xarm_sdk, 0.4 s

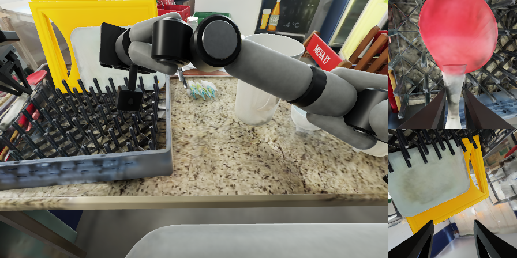R 469 217 263, 70 56 -45, -39 82 41, 44. L 457 465 183, 13 -23 -96, 10 -96 24, 19. Base. Camera 63 60 447, 71 -1 -71, -1 -100 1
right.set_servo_cartesian([469.1, 216.6, 263.0, 137.9, 52.7, 169.8])
right.set_gripper_position(417)
left.set_servo_cartesian([456.7, 464.8, 183.5, 165.9, -5.8, 7.6])
left.set_gripper_position(183)
base.move(0.0, 0.0, 0.0)

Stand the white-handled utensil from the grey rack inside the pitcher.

right.set_servo_cartesian([469.2, 216.3, 263.3, 137.8, 52.6, 169.8])
right.set_gripper_position(422)
left.set_servo_cartesian([481.8, 428.9, 203.7, 157.3, -10.7, 7.3])
left.set_gripper_position(0)
